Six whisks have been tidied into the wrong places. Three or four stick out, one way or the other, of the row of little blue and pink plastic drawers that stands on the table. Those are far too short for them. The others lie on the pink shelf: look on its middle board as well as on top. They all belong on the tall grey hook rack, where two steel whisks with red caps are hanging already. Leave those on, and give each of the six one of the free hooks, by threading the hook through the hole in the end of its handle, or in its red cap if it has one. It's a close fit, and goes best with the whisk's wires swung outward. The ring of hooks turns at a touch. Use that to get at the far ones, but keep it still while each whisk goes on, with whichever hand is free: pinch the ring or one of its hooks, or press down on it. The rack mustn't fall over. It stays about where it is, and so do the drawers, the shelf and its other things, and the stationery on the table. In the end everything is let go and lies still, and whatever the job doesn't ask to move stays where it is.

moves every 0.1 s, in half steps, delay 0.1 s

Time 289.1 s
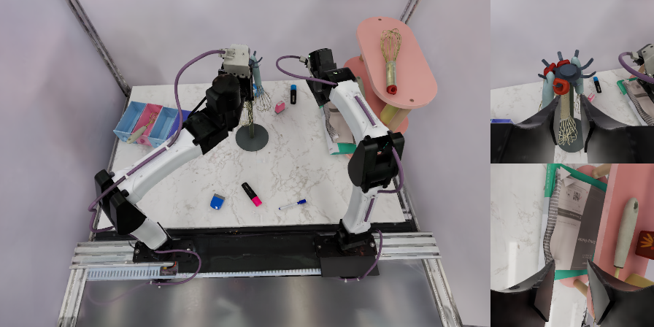C561 R574684422532571563583447516041 L497633402520502598598499480024

R566440533519520476500
R560438531521518478500
R553434529523516478500
R552432532525516480500
R551436530523514481500
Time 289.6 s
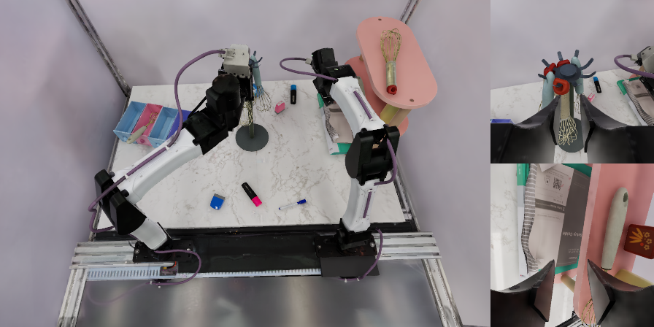C561 R583687424545570555578439513041 L497633402520502598598499480024

R547436531524514482500
R543434530526512484500
R540432529526512484500
R538432531526512484500
R540432532526512484500
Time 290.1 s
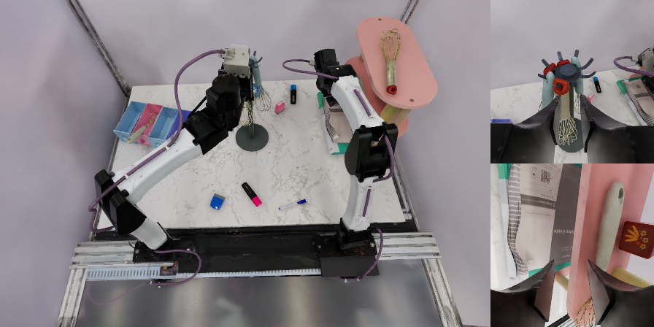C561 R587689424550569552576436512041 L497633402520502598598499480024

R534432529527510486500
R530432527525508487500
R524428526527506488500
R522428526528506490500
R520428527528506490500
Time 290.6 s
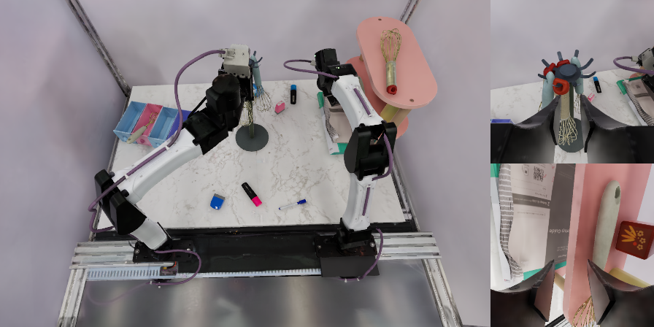C561 R589689424553568550574434511041 L497633402520502598598499480024

R520430527528506490500
R519434526528506493500
R513448523525504495500
R507460518520502496500
R500468513516500500500
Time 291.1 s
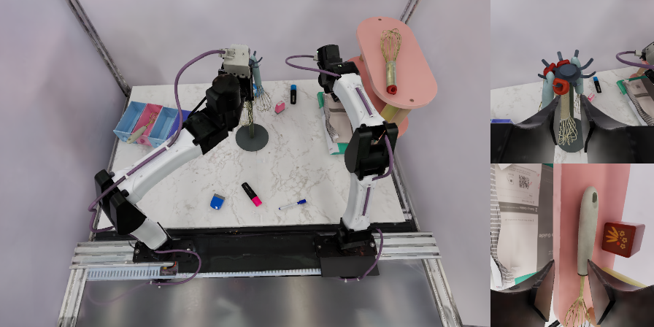C561 R592684426557563552571430506041 L497633402520502598598499480024

R497474505511500501500
R496482501507500502500
R496490498
R496498498
R494504499
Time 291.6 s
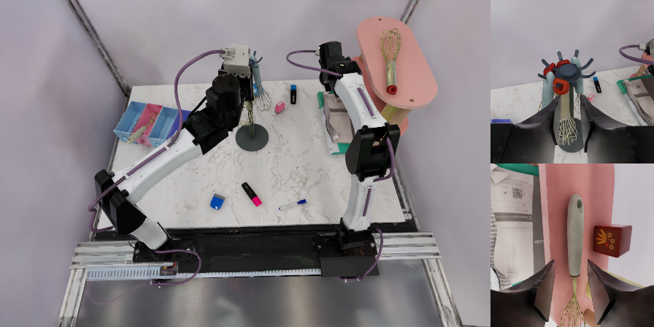C561 R592680428558559556571429501041 L497633402520502598598499480024

R494504499
R497504500
R499506498
R499508498
R499508498
R499508498
R499506498
R499506498
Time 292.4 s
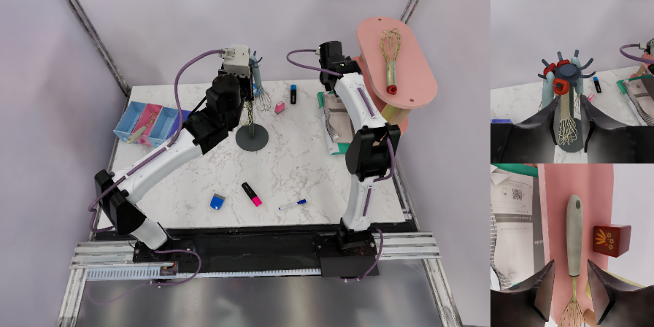C561 R592679428558559556571430500041 L497633402520502598598499480024

R503512487497498497500 L490498503499516498500
R507518476 L478498508499530498500
R512520477498500494500 L469498510499544498500
R517512486 L467504504499550498500
R521504501502502496500 L484514500497558500500
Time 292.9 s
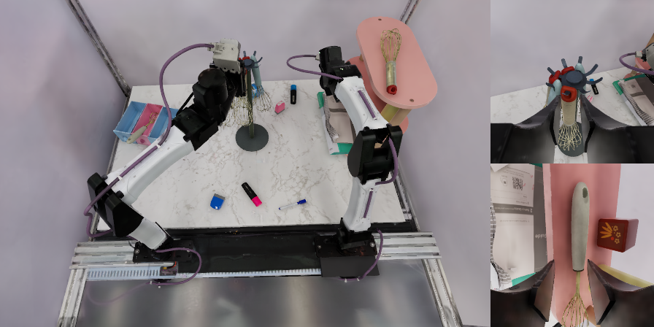C561 R593682425558560555571429502041 L493631405530500595595497470024

R528508503499504496500 L503526500494562502500
R535512502496506495500 L518534506494558502500
R538514502496506495500 L526534507493550504500
R529514504496504495500 L533534502493536504500
R524516507495504494500 L534534506493524504500
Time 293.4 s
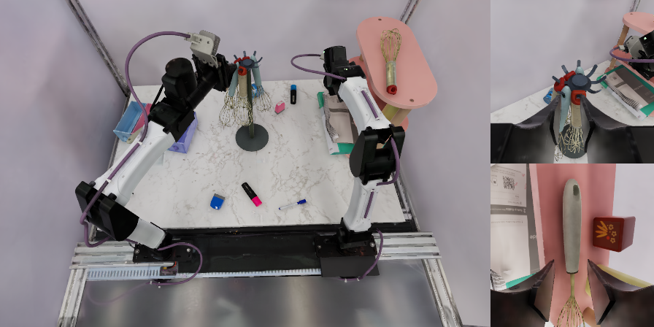C561 R597682425560559554571429499041 L489629407555499584583497445024

R520518509493502495500 L529526510494514502500
R522520511493502495500 L521514513496508501500
R526522510493504495500 L520508517
R522524508493504495500 L513508515
R516522507493502495500 L509512511
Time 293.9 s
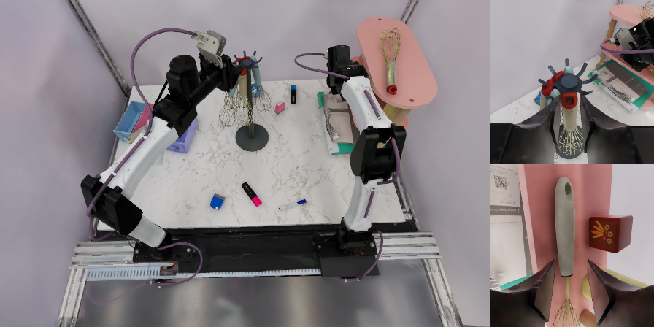C561 R600682425561559552571429498041 L494631408562500579579497438024

R511520507493500495500 L506516508
R509518508493500495500 L505514506
R509518508493500495500 L505514506
R509516508495500497500 L505514506
R508516504495500497500 L505514506
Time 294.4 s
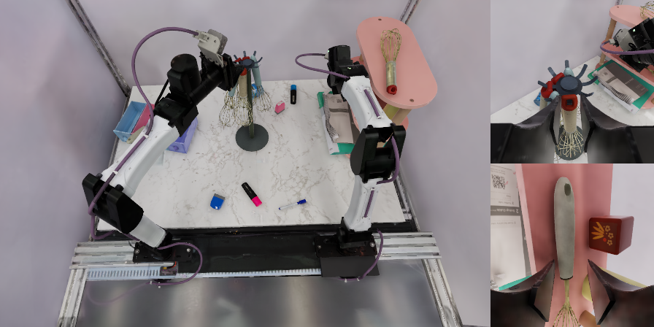C561 R600683425561560552570429499041 L494632409562501579578497438024

R507510502 L503510503497500500482
R504502502 L501504502499500498482
L499500498500500500488
hold
hold
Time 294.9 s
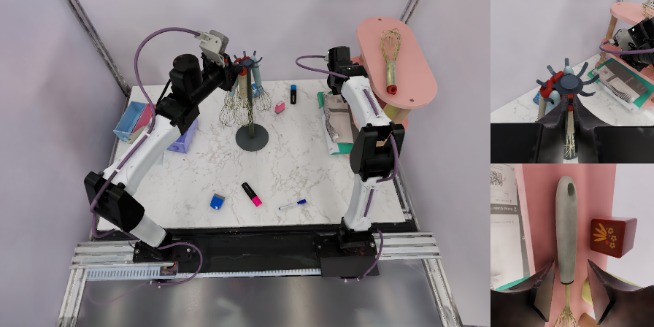C561 R601685426562560550569428500041 L495633410562502578578496438006

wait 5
L502504499
L500508500
L500508500
L500508500
L500508500
L500508500
L500508500
L500508500
L499508498
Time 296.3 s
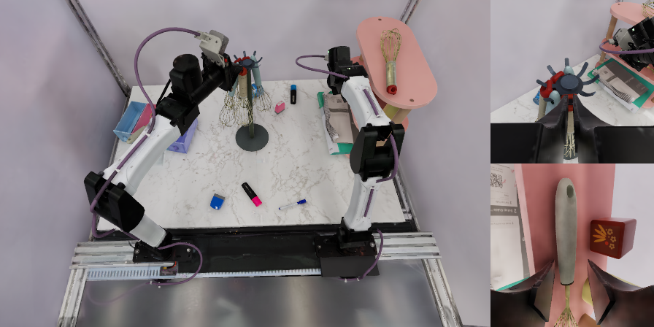C561 R601684426562560551569428500041 L495633410562502578578496438006

L499508498
L500508500
L500508500
L500508500
L500508500
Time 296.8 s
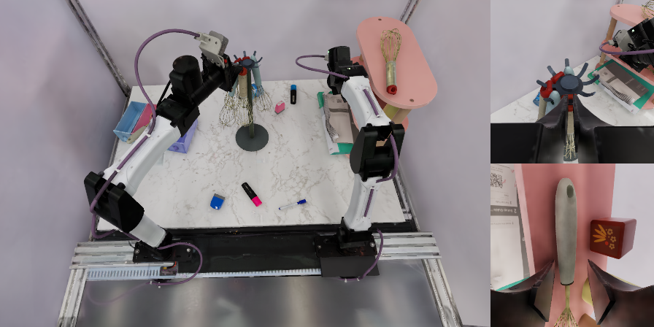C561 R601685426562560551569428500041 L495633410562500579578496438006

L500508500
R502508499 L500508500
R503512497 L500506500
R503518497 L500506500
R502522496 L497506500
R499524493495498504486 L502506499
R496524493492496506486 L500506500
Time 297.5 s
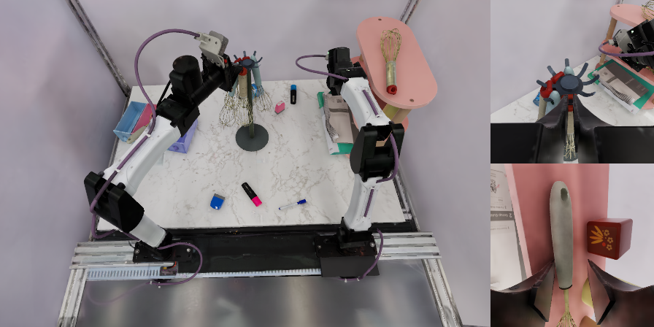C561 R602684427565556551567426496040 L495633410562500579578496438006

R495522491491496505490 L500506500
R495514494492496506500 L497506500
R495514494494496505500 L500506500
R495514494494496505500 L502506499
R495514494494496505494 L502506499
R495514494494496505494 L500506500
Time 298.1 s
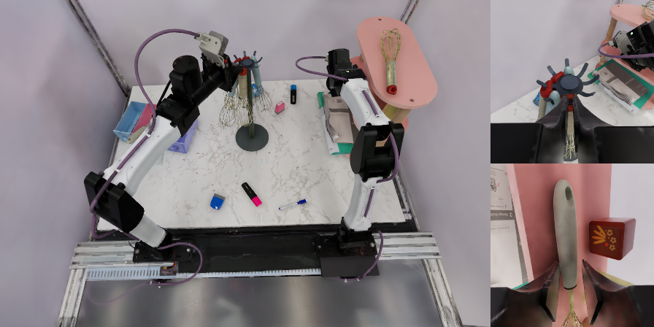C561 R602686426565556551567426496027 L495633410562500579578496438006

R496512493494496505495 L500506500
R499508493494498502500 L498506501
R499508493494498502500 L500506500
R499508493494498502500 L500506500
R499508493496498501495 L500506500
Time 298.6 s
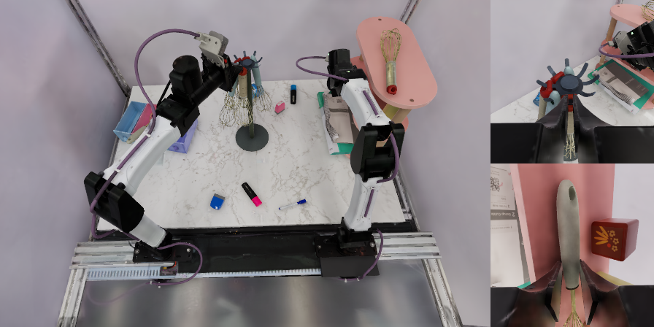C561 R602686427564558551568427497022 L495633410562500579578496438006

R499508493494498499495 L500506500
R498508494494500499495 L500506500
R499508496494500499505 L500506500
R499506496 L500504500
R499506498497500500490 L500506500
R499506498 L500504500
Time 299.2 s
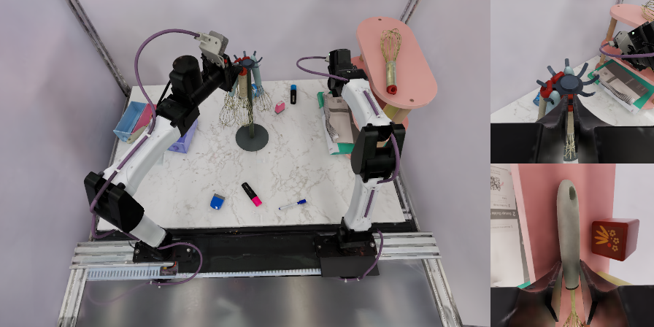C561 R602686426563558552569428497022 L495633410562501579578496438006

R499506498 L500504500
R499506498 L500504500
R499506498 L500504500
R499504498 L500504500
R499506498 L500504500
R499504498
R499506498
R499504498
R499506498
R499504498
R499506498
R499504498
R499504498
R499504498
R499504498
R499506498
R493496498 L500502500
R489488499 L500504500
R465480495 L498504501500506500500
R443472497503498500490 L497504503500512500500
R422460494513496503490 L497504503500518500500
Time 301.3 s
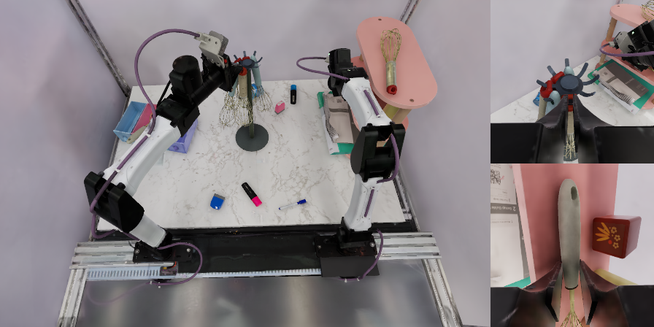C561 R602686424563561549569428500021 L495633410562501578578496438006

R404448494522492505490 L497504503500522500500
R398434496530492509490 L498504504500522500500
R396420493539492512490 L498506507500524500500
R401404491544492513490 L500506510499524498500
R413386489551494512490 L502506512499526498500
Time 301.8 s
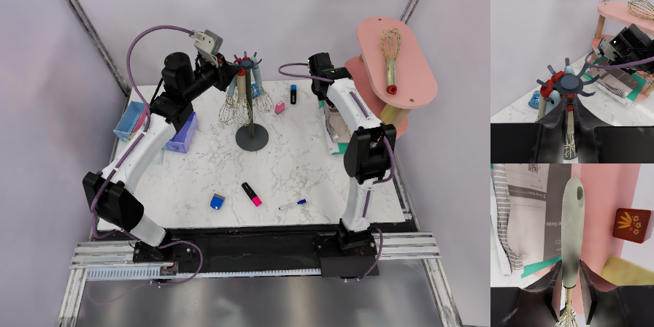C561 R585687420558564550571430508021 L493633409571500570570496429006

R442382499553500511490 L503506510497520500500
R445376499556500511490 L502506509497522500500
R441378497557502510490 L500506510497522500500
R428378492557500510490 L499504508499526498500
R442384496553500508490 L501504507499522498500
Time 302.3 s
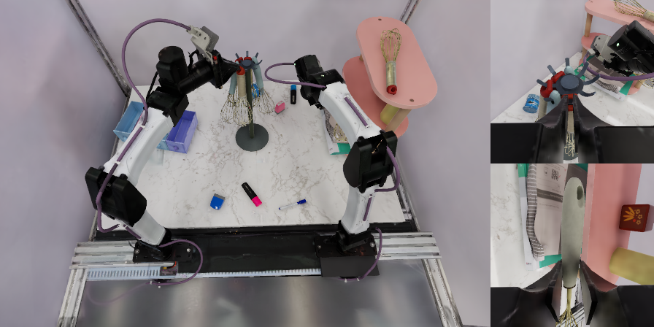C561 R572681415551563558574434507021 L493633411579501561561496421006

R445378493556502508490 L501504507499522498500
R451376488557504510490 L501504507499524498500
R442372483560502510490 L499504508499526498500
R450378490556502508490 L501504507499522498500
R447376489559502511490 L499504506499522498500
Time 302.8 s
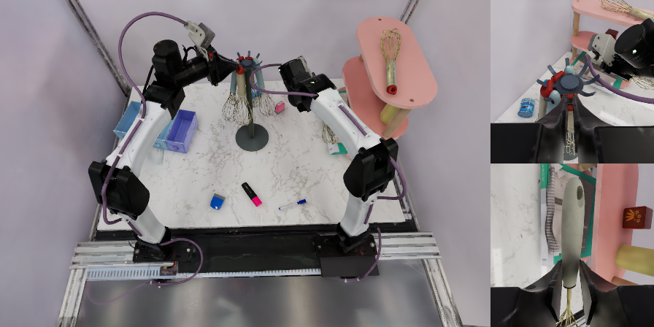C561 R559675410544559568576436506021 L492633412586500551551496414006

R449376488558504514490 L501504507499524498500
R438372481561502517490 L499502508499526498500
R449378488558504517490 L499502506499522498500
R449376485559504518490 L499504506499522498500
R450374484559504521490 L498504507499522498500
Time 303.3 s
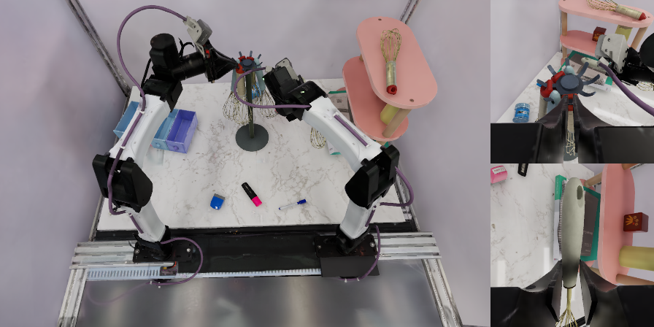C561 R547668404537553576577437506021 L492633413591500541541496409006

R440370477562502524490 L498502507499524498500
R448376484559502524490 L499502506499520498500
R449374480559504527490 L498504504499518498500
R452374480558506530490 L499504506499518498500
R443370472560504531490 L499502506499518498500
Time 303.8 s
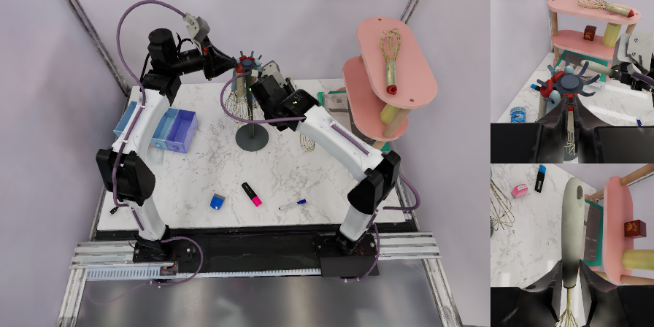C561 R536662398530546583579438506021 L492633413595500532532495405006

R451374478555504532490 L498502504499516498500
R451370475555504535490 L500504503499512498500
R454364476556506539490 L500504503499508498500
R443356469557504541490 L500502503500506500500
R455362477554506541490 L500502503500506500500
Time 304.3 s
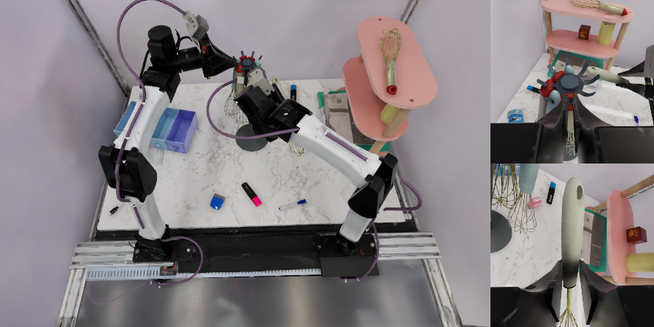C561 R524658392523540589580440506021 L492633414596500527527495404006

R475368489550510542490
R479374497547512541490
R472376494547512541490
R461374491547510541490
R457382489546508540490
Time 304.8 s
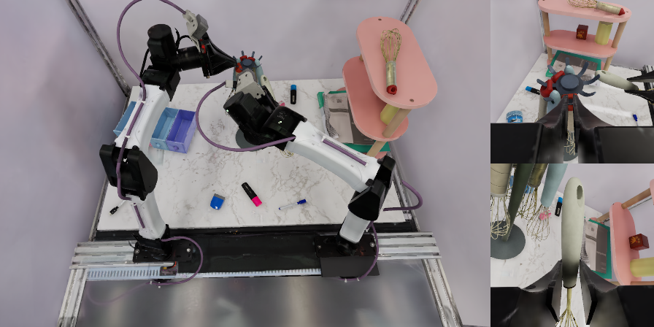C561 R517653389517533593582443505021 L492633414597500524524495403006

R468394496542510538490
R479410507536512535490
R490420513534514532490
R491428515531514529490
R494434515530514527490
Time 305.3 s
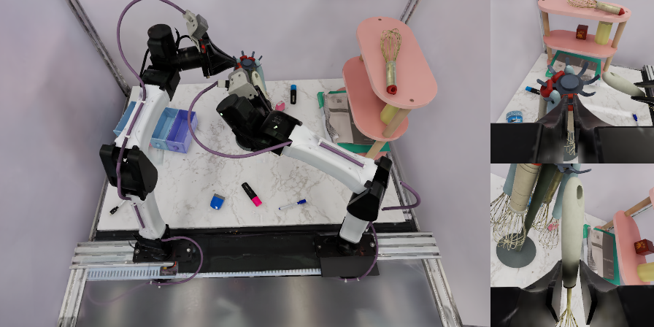C561 R511649388513527595586448503021 L492633414597500524524495403006

R494440515529514525490
R496444517526514525490
R496442514526514525490
R499436511526512525490
R504432507527512527490
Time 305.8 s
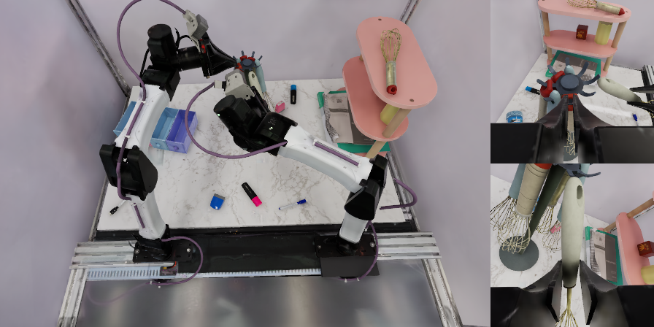C561 R508651389513526596586448503021 L492633414597500524524495403006

R505428506527514527490
R508428506527514527490
R508422506527514527490
R507426505526512525490
R505432503523510525490
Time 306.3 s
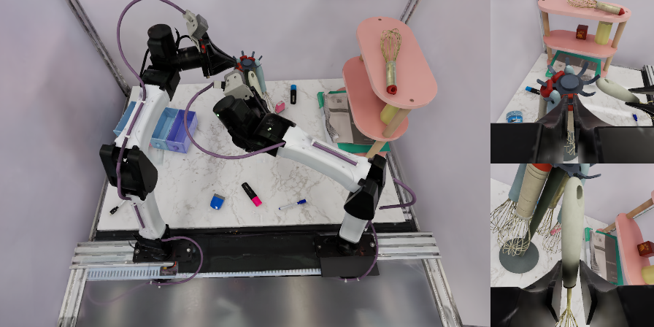C561 R508651390513525596585448501021 L492633414597500524524495403006

R505432503523510528490
R505434503521510529490
R505440506521510529490
R505444506519508526490
R502466506511504520490
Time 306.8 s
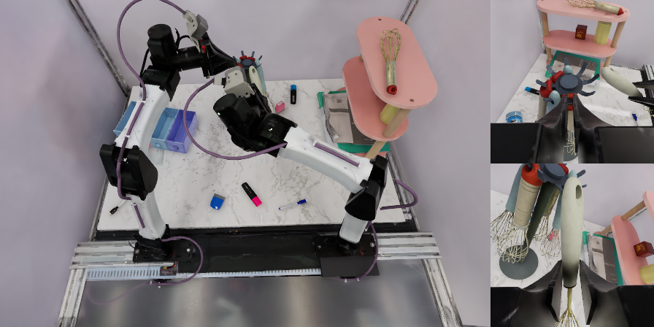C561 R509645389516518597588454494021 L492634414597500524524495403006

R489504506499496506490
R476534509492492494490
R474546509488490489490
R474546506488490489490
R477542506490492490490
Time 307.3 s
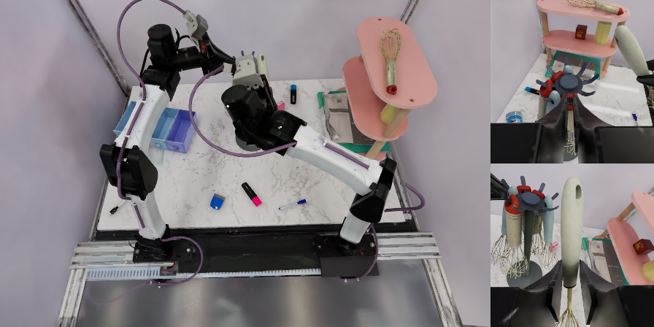C561 R511638390518513597592463488021 L492634414597500524523495403006

R486532501491494492490
R494520499495496494490
R500510497
R503504497
R503496497
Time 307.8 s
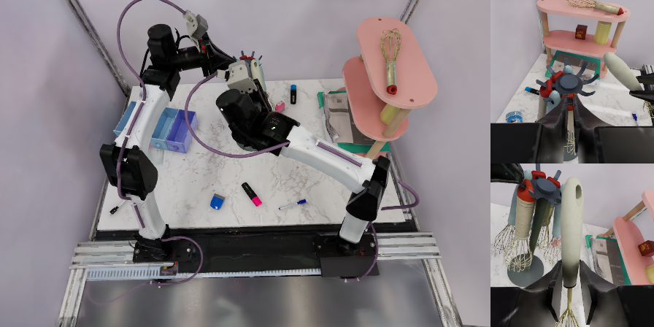C561 R508643390515517597591459493021 L492634414597500524524495403006

R504492499
R504490499
R506490498
R503490497
R504492499
R504492499
R503492497
R503492497
R503492497
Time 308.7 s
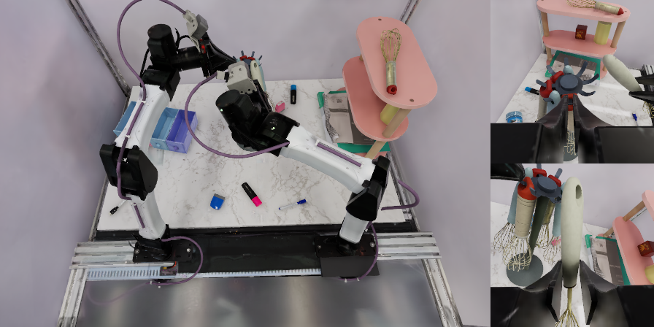C561 R508644390515517597590458493021 L492634414597500524524495403006

R503494497
R502496499
hold
hold
hold
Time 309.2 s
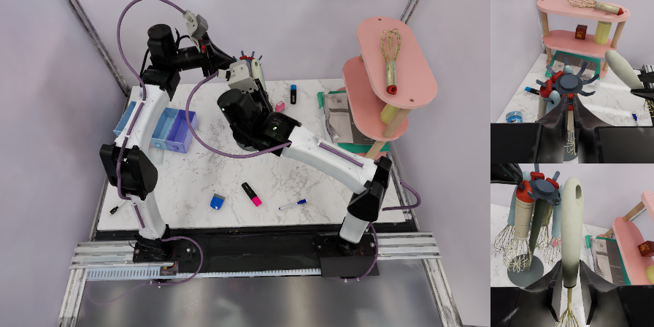C561 R509643390515516597591459492021 L492634414597500524524495403006

hold
R500506503
R499508506499502498490
R498512507497502497490
R497514505
R495518507496502493490
R496522508496502493490
R495528509495502491490
R495532509495502491490
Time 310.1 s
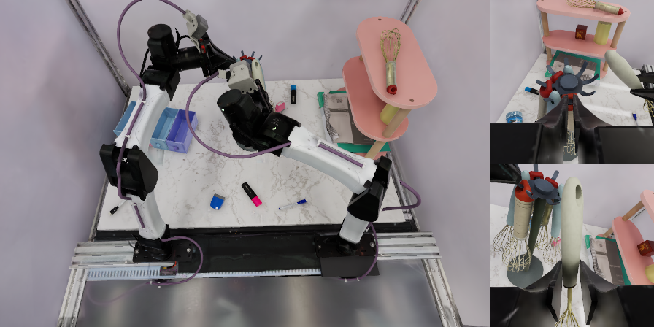C561 R509643390516516597591459492021 L492634414597500524524495403006

R493534511494502489490
R493536511494502489490
R490536513494502489490
R491538515494502489490
R490540516494502489490
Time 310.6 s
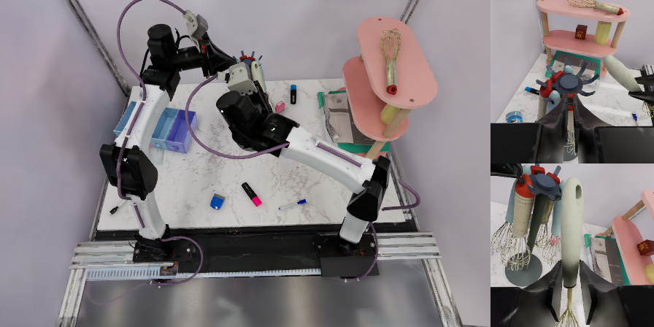C561 R509645390516517597590457492021 L492634414597500524524495403006

R490540519494502489490
R491534518494502492490
R490528516495502494490
R492524512495502494490
R492520509496500495490
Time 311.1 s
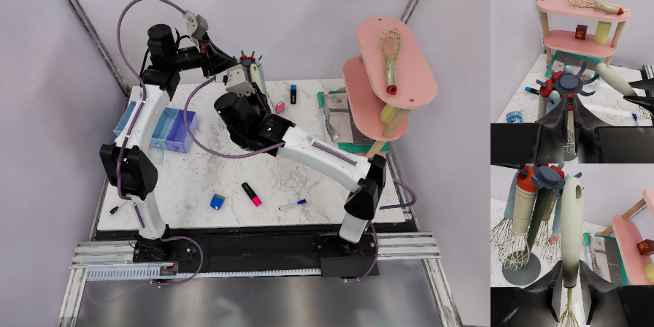C561 R508648392517518597589455492021 L492634414597500524524495403006

R492518509496500495490
R495516509
R494516508
R495510507
R497502503
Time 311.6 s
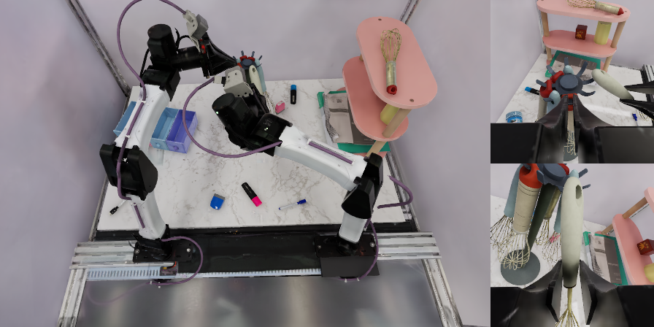C561 R508650393518518597588453492021 L492634414597500524524495403006

R499496498
R499492498
R499492498
R499494498
R499496498
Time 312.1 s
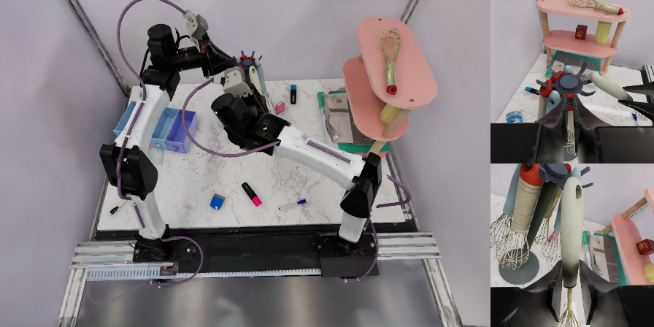C561 R508650393519519596587452492021 L492634414597500524524495403006

hold
hold
R498504504507496505490
R498510510514494507490
R497514515520492509490
R497508518525490511490
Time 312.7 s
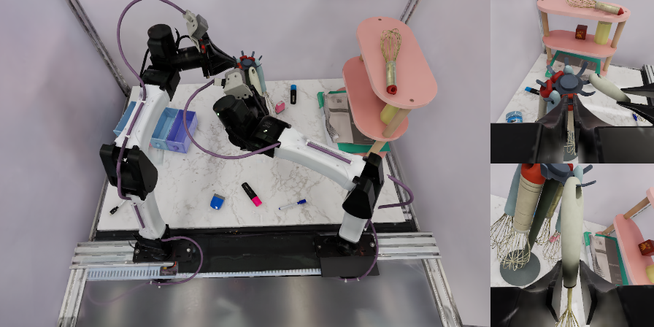C561 R507652393518518597588453492021 L492634414597500524524495403006

R497504521527490511490
R495504522527492511490
R495504522530494511490
R492502522531496513490
R494502521533498514490
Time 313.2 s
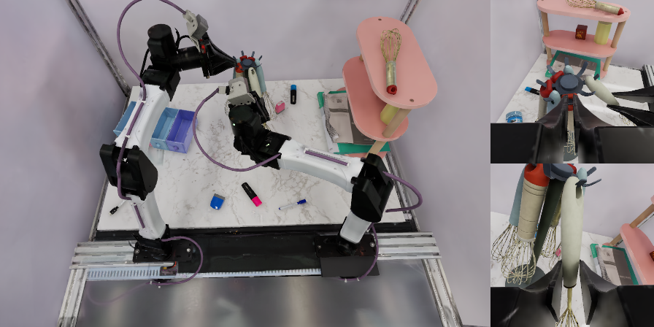C561 R507655397513504599591460490021 L492634414597500524524495403006

R492502522536498515490
R492508525536500515490
R493510524536498515490
R497504515527498511490
R501496507519498508490
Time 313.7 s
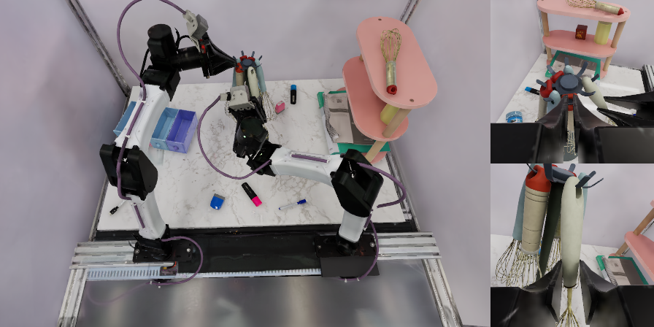C561 R505658401514488598594469483021 L492634414597500524524495403006

R503494500513498503519
R503498500508498501519
R501504502506498501517
R500512503
R497516503501496494500
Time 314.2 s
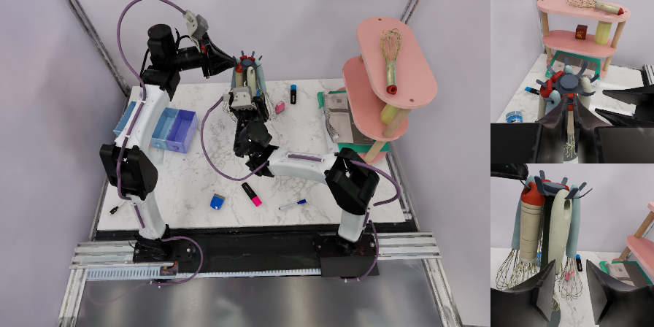C561 R506655401515482597595475481039 L492634414597500524524495403006

R496518501499496493500
R494514502498498494500
R494508502
R496504501
R498496473
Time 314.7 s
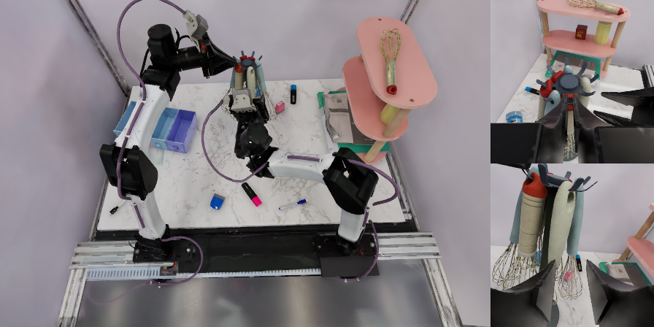C561 R505657402513482597594473482039 L492634414597500524524495403006

R498490444
R519482435499502498515
R541464433498504501515
R576442460498508504511
R597432485499512506500
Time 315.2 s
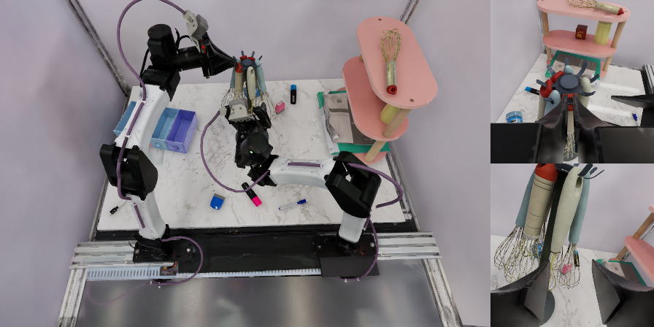C561 R504660396509483598593466485053 L492634414597500524524495403006

R598444502496512501500
R596464516491510495500
R587478521488506492500
R582480521488502489500
R557488513491500492500
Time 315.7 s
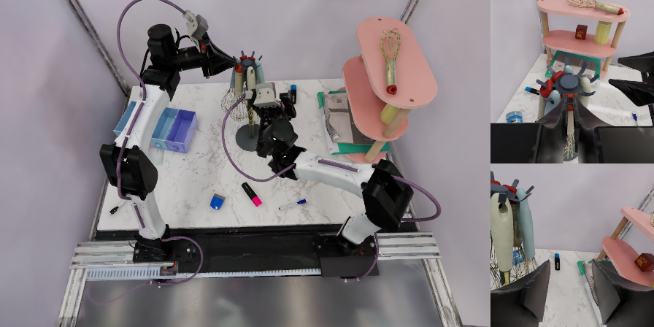C561 R523648396517483597592468478053 L492634414597500524524495403006

R556488511491498495500
R559488511489498496500
R575482516488498495500
R564480509492500499500
R561476504491498502500
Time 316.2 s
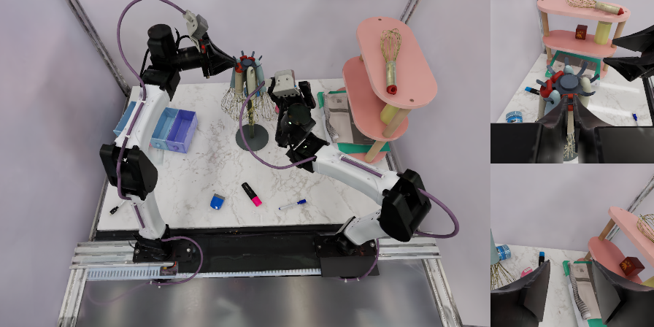C561 R538645401519487597589461477053 L492634414597500524524495403006

R561472504491496505500
R574466509490496503500
R565458503495500507500
R561454496496498511500
R562458493495498509500
